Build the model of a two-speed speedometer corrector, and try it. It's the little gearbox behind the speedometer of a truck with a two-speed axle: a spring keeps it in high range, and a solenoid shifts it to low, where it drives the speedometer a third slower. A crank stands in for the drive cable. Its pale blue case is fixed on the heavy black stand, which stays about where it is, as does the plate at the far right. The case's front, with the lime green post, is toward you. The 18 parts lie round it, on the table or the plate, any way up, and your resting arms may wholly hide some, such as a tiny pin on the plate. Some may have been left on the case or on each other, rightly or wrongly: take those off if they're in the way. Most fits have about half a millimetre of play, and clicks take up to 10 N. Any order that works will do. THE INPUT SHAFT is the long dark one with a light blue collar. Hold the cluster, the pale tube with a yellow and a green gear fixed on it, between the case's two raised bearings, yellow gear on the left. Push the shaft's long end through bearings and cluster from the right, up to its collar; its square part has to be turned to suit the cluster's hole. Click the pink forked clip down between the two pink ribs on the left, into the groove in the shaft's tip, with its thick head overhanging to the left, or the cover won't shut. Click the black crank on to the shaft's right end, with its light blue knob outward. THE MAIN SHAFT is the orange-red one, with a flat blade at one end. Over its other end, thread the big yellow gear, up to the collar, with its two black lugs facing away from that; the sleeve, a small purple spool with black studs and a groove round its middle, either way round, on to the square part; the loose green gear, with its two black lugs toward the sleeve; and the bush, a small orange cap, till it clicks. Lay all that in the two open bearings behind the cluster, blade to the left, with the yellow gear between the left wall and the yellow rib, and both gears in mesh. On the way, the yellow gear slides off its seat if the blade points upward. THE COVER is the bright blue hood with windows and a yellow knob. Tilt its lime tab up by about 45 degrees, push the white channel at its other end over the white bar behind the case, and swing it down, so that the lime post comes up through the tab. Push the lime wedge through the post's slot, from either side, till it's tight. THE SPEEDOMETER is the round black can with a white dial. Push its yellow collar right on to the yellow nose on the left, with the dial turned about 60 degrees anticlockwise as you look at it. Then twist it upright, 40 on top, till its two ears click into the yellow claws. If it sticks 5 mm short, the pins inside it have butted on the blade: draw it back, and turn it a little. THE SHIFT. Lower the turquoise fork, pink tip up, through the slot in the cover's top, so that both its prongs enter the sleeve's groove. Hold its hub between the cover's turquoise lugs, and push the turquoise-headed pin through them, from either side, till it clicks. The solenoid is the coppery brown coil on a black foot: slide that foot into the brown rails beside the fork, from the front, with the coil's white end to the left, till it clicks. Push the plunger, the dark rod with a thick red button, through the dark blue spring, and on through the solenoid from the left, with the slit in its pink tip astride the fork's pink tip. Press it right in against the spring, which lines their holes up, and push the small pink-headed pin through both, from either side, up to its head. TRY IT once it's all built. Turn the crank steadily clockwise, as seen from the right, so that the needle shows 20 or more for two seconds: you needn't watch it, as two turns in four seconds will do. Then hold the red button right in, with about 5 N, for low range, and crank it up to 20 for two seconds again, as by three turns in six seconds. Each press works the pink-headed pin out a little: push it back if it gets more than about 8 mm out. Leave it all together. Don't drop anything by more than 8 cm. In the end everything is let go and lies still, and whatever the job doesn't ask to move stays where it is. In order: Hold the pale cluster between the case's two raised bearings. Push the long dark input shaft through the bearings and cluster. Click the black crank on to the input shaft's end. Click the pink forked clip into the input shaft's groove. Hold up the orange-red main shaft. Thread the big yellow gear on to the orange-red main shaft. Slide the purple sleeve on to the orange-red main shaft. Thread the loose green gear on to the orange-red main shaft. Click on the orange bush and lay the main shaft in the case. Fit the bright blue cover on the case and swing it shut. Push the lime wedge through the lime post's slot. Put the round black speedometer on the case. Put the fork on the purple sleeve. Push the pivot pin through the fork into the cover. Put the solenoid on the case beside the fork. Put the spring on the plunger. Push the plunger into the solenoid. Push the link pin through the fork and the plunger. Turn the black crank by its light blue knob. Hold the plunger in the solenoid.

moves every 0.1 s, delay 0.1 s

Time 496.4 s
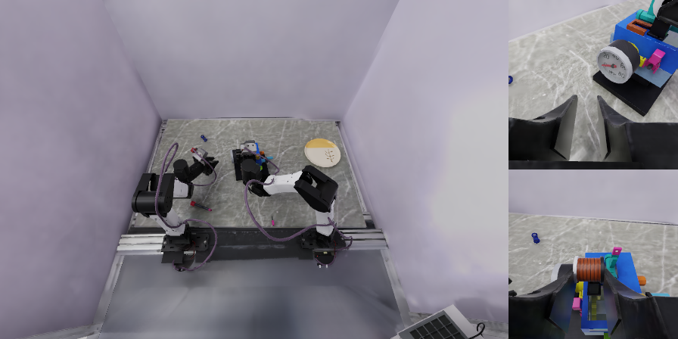C557 R488684405485503599599500515034 L454702400562508578578499438027

hold
hold
R499500499
R497500498
R497500498
R497500498
R498500498
R498500498
R498500498
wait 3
R501500501500499500490
R501501502
R501501503
R499501503
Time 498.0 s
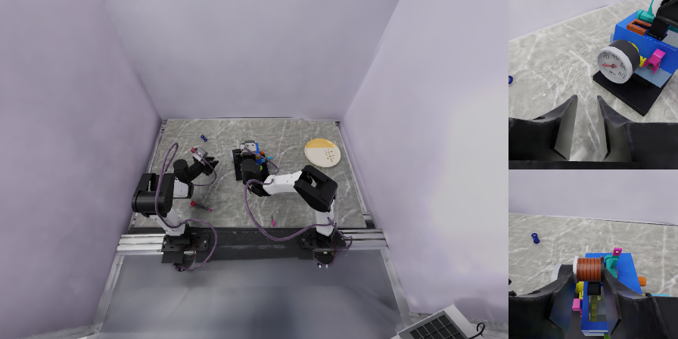C557 R487684405485503599599500515034 L454702400562508578578499438027

R499501503
R499501505501499500490
R499501507
R499501510502499500490
